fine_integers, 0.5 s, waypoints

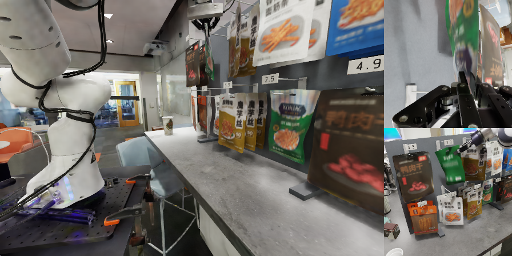R 518 294 605, 29 82 -49, -94 33 0, 12. Camera 316 -531 291, 13 97 -19, 99 -14 -3
51761,29438,60525,-12562,17793,7361,1178

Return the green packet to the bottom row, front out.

51663,29447,60450,-12571,17813,7306,3435
